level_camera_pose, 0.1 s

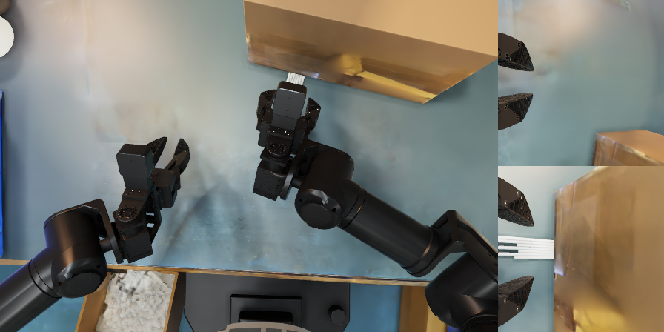R 50 807 193, 18 72 67, 97 -1 -25, 68. L -204 792 95, 7 72 69, 100 0 -10, 29. Camera 871, -5 100 5, 100 5 0
R513702298518572567597499475068 L449698274507572569600500490029

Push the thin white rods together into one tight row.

R511698297517572567597500475075 L449698274507572569599500490030
